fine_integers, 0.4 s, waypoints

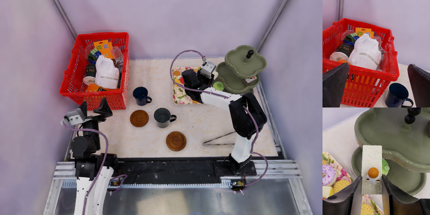R 442 -215 178, 69 -70 -16, -70 -71 6, 25. L 206 323 345, 94 15 31, 7 -97 25, 86. Camera -170 27 954, 49 3 -87, 0 -100 -4
44159,-21503,17820,19159,-7383,15972,2544,20604,32346,34526,17556,3775,24770,8620

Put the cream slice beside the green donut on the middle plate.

44572,-25864,20166,18012,-7949,16463,2280,20595,32350,34549,17547,3774,24777,8620
